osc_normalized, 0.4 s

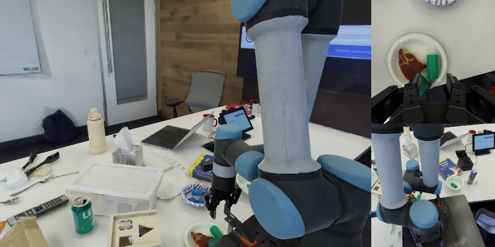R 298 21 114, 0 1 -100, -38 -92 -1, 41. Camera -83 559 667, 68 -65 -35, -68 -73 3

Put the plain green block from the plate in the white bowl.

[-0.002, 0.013, -0.305, -0.011, 0.012, 0.015, 0.03]
